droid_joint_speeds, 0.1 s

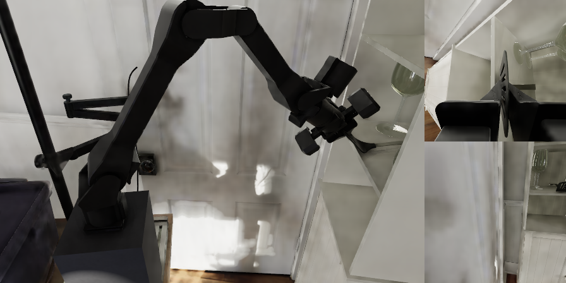R joints 15 124 76 14 -7 -68, 548 171 45, 76 33 -56, 64 -20 74, 1. Camera 151 -372 377, 10 85 -52, 99 -12 0

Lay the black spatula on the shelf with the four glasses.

[-0.01, 0.11, -0.03, 0.16, 0.03, -0.02, 1.00]
